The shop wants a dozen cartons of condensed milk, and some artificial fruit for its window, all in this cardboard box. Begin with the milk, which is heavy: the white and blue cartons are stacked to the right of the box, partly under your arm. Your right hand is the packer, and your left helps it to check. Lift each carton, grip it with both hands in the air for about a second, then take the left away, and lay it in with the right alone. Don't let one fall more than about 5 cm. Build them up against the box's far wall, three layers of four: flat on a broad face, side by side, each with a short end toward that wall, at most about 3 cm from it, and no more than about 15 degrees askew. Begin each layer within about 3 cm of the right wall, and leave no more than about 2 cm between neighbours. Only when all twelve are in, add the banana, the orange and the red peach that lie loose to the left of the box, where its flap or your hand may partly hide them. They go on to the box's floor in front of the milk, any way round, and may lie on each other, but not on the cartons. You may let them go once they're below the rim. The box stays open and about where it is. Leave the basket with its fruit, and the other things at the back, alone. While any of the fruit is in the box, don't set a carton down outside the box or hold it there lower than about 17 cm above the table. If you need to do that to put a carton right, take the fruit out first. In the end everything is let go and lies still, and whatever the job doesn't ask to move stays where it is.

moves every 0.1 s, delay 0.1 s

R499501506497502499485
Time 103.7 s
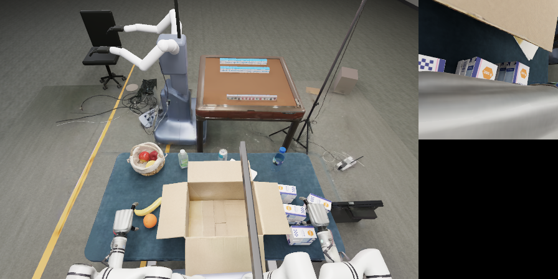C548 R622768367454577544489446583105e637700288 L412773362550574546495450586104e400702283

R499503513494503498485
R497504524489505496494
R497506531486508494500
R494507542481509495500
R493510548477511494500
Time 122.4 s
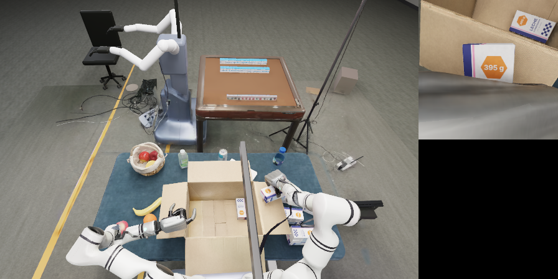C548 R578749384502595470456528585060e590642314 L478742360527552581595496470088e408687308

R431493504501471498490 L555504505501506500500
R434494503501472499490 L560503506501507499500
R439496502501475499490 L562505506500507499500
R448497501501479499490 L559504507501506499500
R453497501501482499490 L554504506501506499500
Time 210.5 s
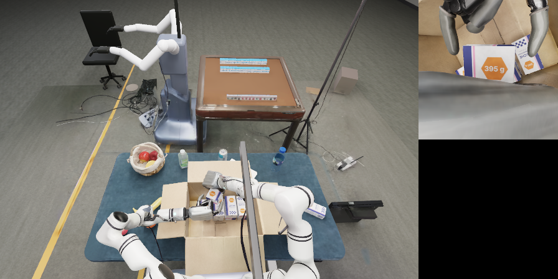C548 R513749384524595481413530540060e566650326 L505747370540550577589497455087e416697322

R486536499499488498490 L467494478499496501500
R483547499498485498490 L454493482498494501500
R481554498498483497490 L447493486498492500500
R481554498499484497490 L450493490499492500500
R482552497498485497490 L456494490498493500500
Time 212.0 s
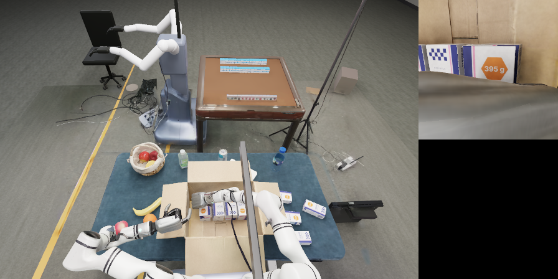C548 R498799387539592494408539499060e563699345 L469742359525553581596496473087e405686303

R499501498
R499501497
R499501498
R499501498
R499501498
R499500498
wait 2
R499500499500500500537
R499499499500500500537
R500497499500499500523
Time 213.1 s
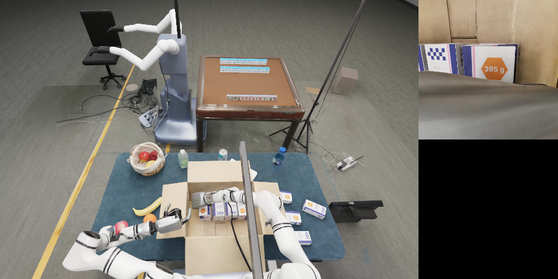C548 R498799387539592493408539498080e563698345 L469742359525553581596496473087e405686303

R501495501500500500506
R500486502
R500479501
R506467501500502500500
R513459501500505501500
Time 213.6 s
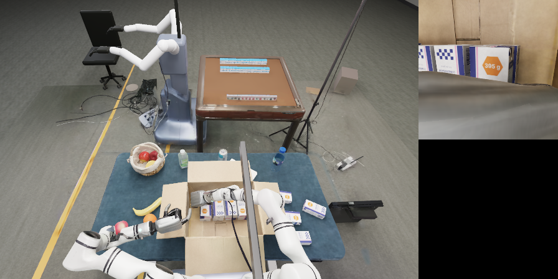C548 R498790385539592492408539499082e566690344 L469742359525553581596496473087e405686303

R529452505501511502500
R541450505500516502500
R553456508500520503500
R556460510500522504500
R562467512499523504500
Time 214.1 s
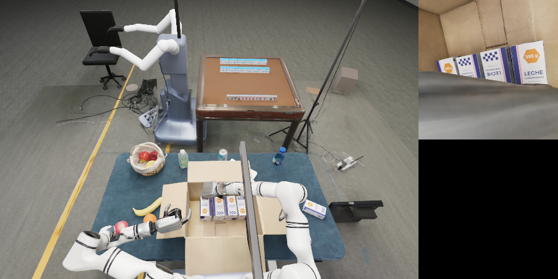C548 R518768387530593480409534524082e578667339 L469742359525553581596496473087e405686303

R563470513499524504500
R565475513499525504500
R566477513500525504500
R568481513500525505500
R568483513500526505500
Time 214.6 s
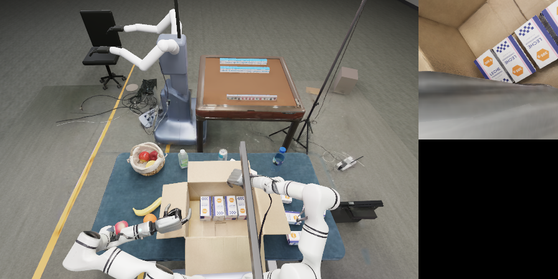C548 R550755393510595470425528560082e593655328 L469742359525553581596496473087e405686303

R569490513500527505500
R568495514500526504500
R570506514500527504500
R569513515501527504500
R566524513501527504500
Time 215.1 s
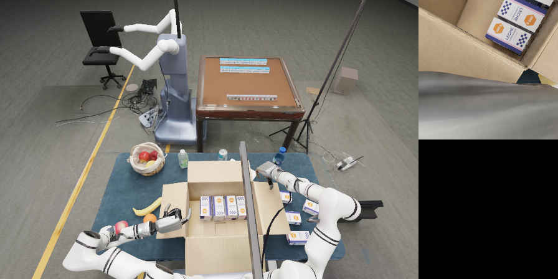C548 R580754399490595470454522586082e601654322 L469742359525553581596496473087e405686303

R562531513500527504500
R554542512501525504500
R548549512502524503500
R539555508501521503500
R532555508502519502500
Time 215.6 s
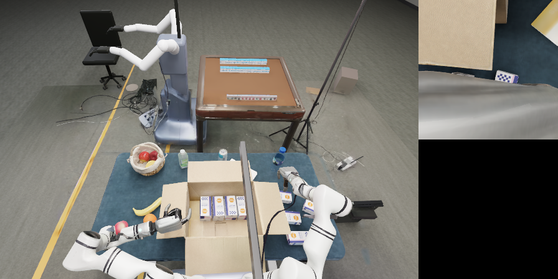C548 R609775408470594483498518598082e604670332 L469742359525553581596496473087e405686303

R523552505501514502500
R517548503501511501500
R512539502501508500500
R507533500500505500500
R505524500
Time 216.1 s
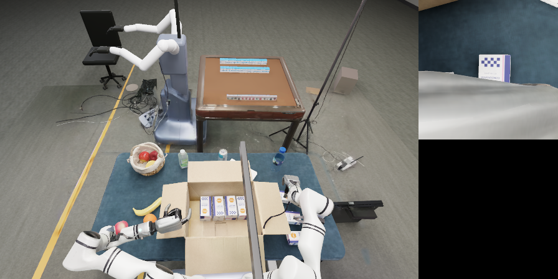C548 R616797410465593490515516598082e602688339 L469742359525553581596496473087e405686303

R504517499
R503509499
R501503499
hold
hold
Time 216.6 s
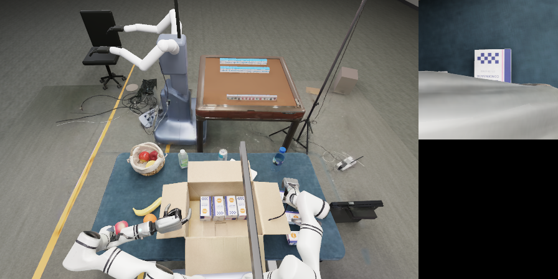C548 R617802410465593490516516597082e602695339 L469742359525553581596496473087e405686303

R501508501
R501515501
R500521498
R500521498
R501516498
R500512498
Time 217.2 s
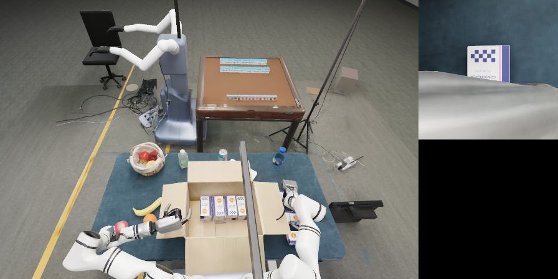C548 R617810410466593491516516597083e602702339 L469742359525553581596496473087e405686303

R501506500
R500502500
hold
hold
R501500500501500500460
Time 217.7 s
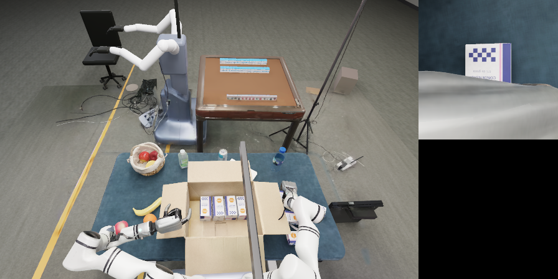C548 R617811410466593490516516597083e602704339 L469742359525553581596496473087e405686303

R501500500501500500460
R501500499500501500460
R501500499500501500460
R501500500500500500460
R501500500500500500460
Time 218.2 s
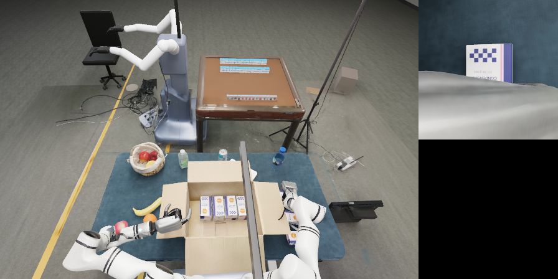C548 R617811410465593491516515597059e602703339 L469742359525553581596496473087e405686303

R500492500
R500483500
R503467502501498500490
R506453506502496500490
R509440506502495500490
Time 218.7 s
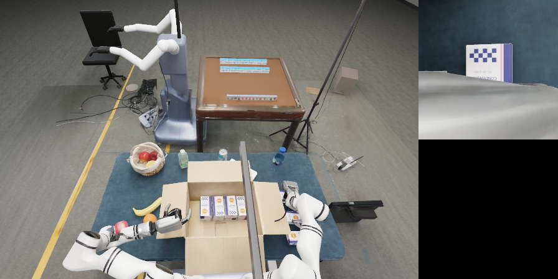C548 R618802408465593488514517597059e605693337 L469742359525553581596496473087e405686303

R508433505501494501490
R509429503501493501490
R508427502500493501490
R500430498499491501490
R492431495499489501490
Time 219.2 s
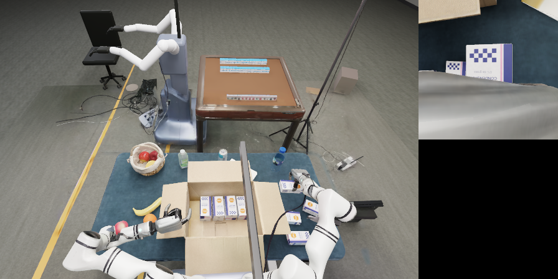C548 R621768407465592482501520598059e612670326 L469742359525553581596496473087e405686303

R468445491499484501490
R452459487499481500490
R438475485498478500490 L508501501
R435480487499476499490 L516501502501501500500
R434485488500475499490 L529502503501503500500
